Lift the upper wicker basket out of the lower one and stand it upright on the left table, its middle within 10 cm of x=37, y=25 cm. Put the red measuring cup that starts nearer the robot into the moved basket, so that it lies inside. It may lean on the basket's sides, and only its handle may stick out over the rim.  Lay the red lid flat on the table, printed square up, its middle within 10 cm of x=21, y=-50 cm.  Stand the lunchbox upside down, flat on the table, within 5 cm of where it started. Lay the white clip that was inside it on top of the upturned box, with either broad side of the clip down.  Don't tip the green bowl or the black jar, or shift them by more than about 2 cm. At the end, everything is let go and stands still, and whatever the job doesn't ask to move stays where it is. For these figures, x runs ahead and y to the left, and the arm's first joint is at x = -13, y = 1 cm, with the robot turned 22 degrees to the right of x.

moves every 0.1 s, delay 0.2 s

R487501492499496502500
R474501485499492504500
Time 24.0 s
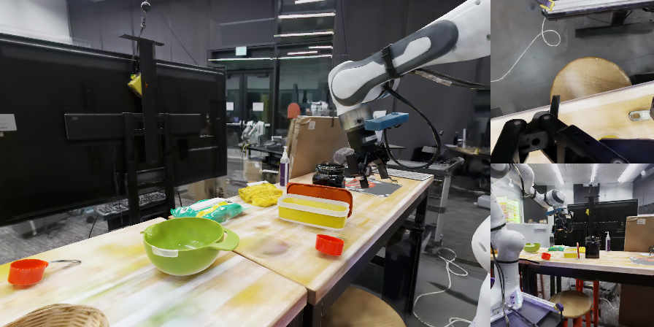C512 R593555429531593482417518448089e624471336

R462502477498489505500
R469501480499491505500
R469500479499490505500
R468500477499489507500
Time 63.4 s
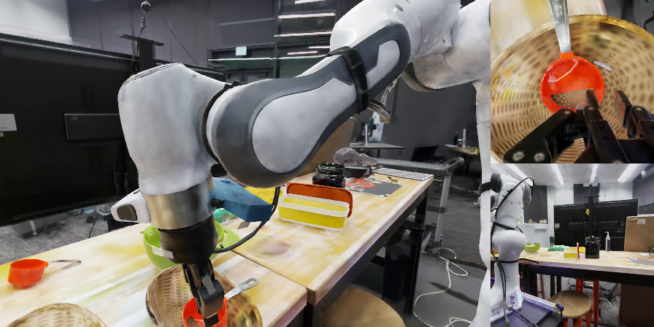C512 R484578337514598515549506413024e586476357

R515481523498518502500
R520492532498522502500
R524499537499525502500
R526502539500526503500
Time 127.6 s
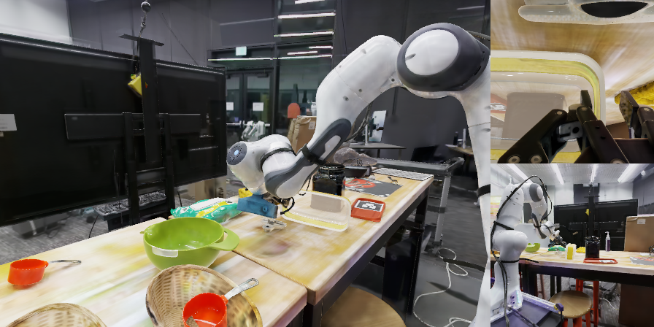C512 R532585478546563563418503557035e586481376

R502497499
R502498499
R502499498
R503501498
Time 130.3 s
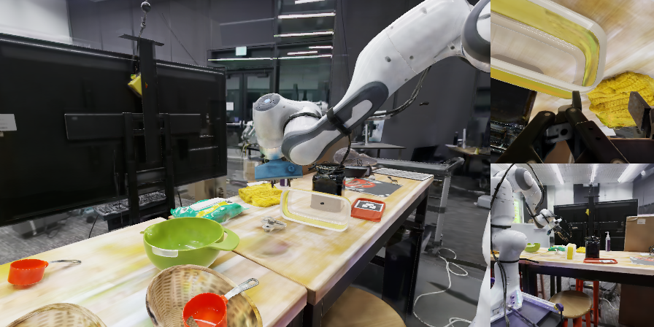C512 R531564471519580557402515512053e604472359

R517498495484476498500
R519501495484476498507
R520503495484475498500
R520504495484475498507
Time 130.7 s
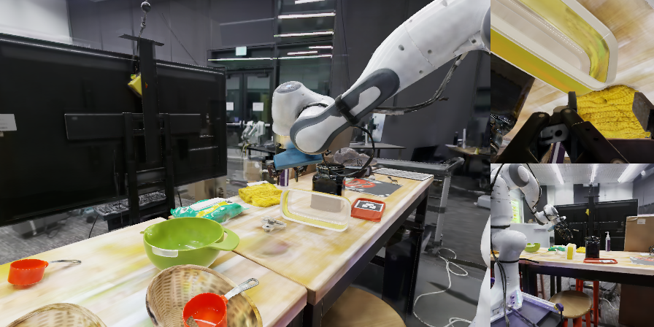C512 R536562470510587548402517490060e608471356

R519505496484475498500
R518505495484475498508
R517505494484475498500
R517505492483475498508
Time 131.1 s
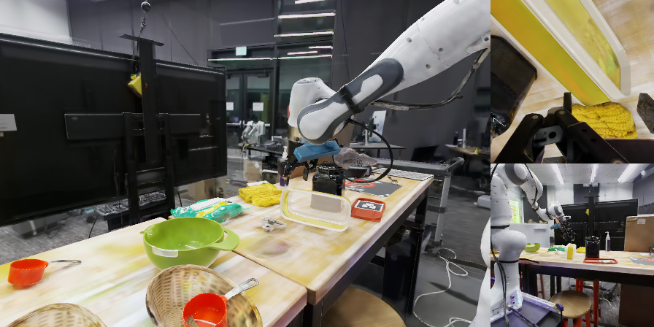C512 R543563471502593537407515466069e612470354

R516503492483475498500
R514501493482474498507
R513499494482474498500
R504499496486481498500
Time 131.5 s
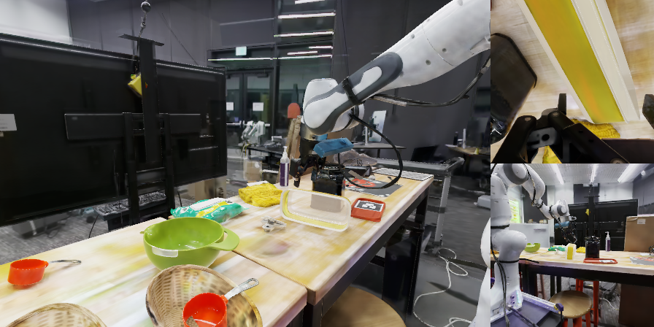C512 R551565470497597524417511445077e614470355

R501501498487482498500
R499503499487483499500
R499504499487483499500
R497503501490487499500
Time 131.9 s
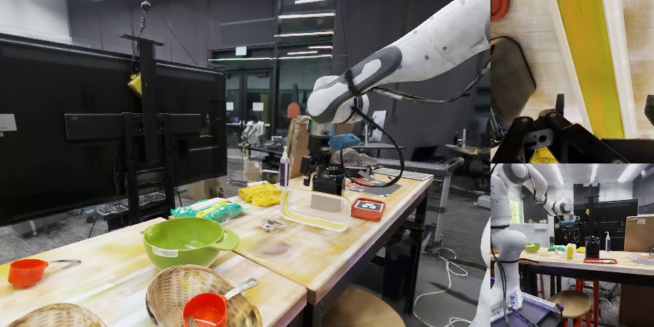C512 R557564469495599512429505430081e614471356

R497502501490488499508
R496501500490488500508
R497501500490488500506
R499501501489488500500
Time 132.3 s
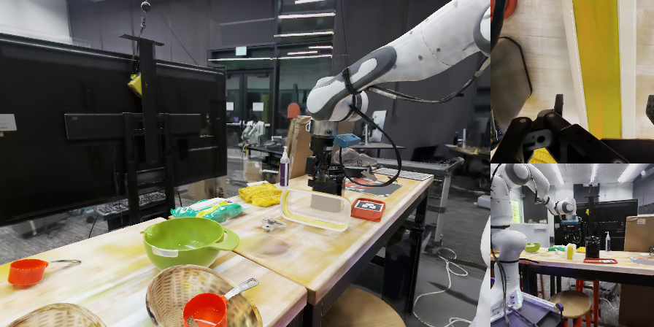C512 R560565468496600505437501422086e613471359

R499501501490488500500
R496500502492491500500
R493500502493493501500
R490500501494495501500
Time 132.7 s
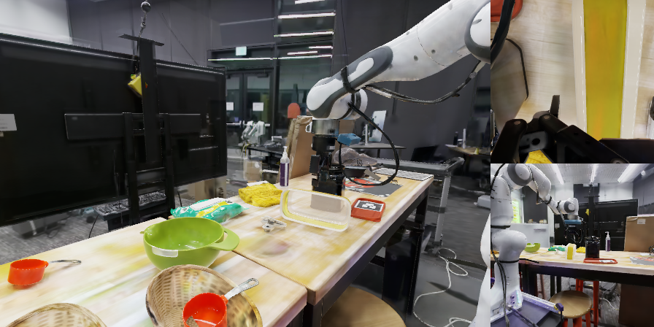C512 R563566468497600499444497417089e612471361

R490500500495496501500
R490500500495496501500
R491500500495497501500
R492499501496497501500
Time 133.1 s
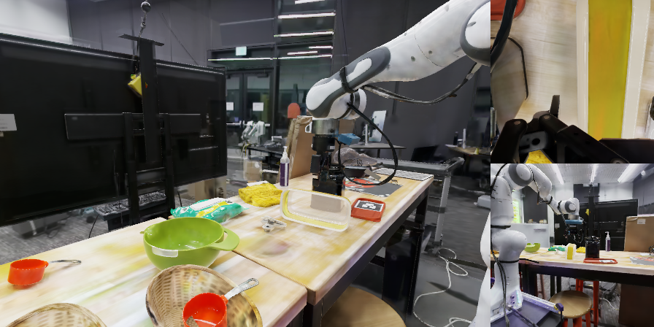C512 R563566468497600497446496416089e611472362

R494500502
R496500502
hold
hold
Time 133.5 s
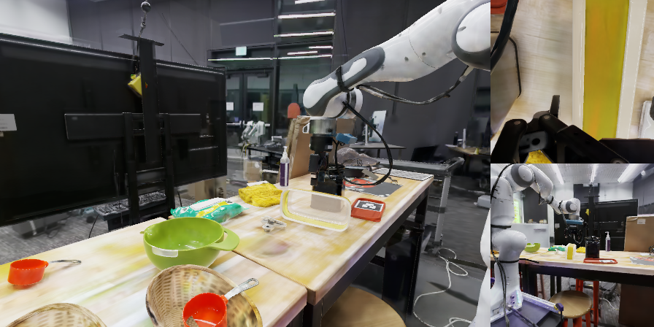C512 R561566468496600493448492415089e610472364

R500499498
R501499498
R501499498
R501499498
